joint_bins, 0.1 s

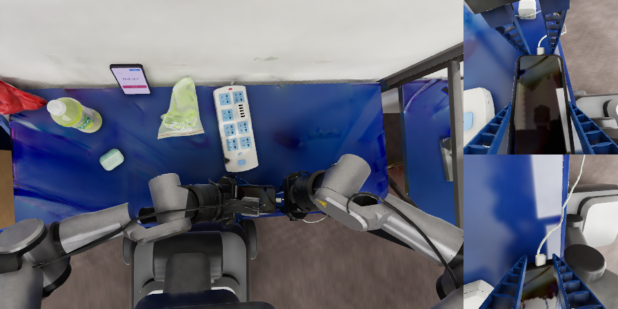R joints -38 -77 68 -114 102 -59 -132, 194 -246 42, -20 18 -96, -98 2 21, 35. L joints -33 22 -66 -100 -132 -45 -64, 198 -148 42, -3 -71 -71, -100 4 0, 78. Camera 297 -15 870, 3 -12 -99, 0 -99 12

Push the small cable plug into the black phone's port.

128 129 128 128 128 128 128 91 128 128 128 127 127 128 128 94
